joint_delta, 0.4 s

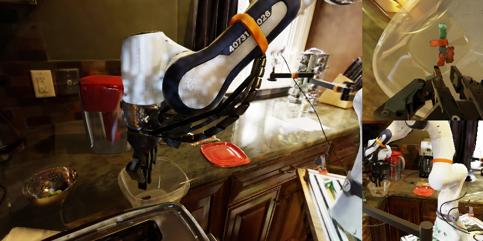R joints 16 17 6 -116 -5 135 20, 561 225 67, 2 -1 -100, -8 100 -1, 21. Camera 345 594 409, 30 -88 -38, -94 -34 4

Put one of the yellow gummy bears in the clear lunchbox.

R486423485502518415500501
